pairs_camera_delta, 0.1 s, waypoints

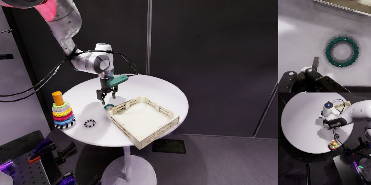R -188 54 896, -1 87 49, -60 38 -70, 84. Camera 528, 0 -88 -48

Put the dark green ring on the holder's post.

position x=+3 y=+8 z=+4 rotation rx=-1.0 ry=+0.4 rz=-0.9 grip=-1
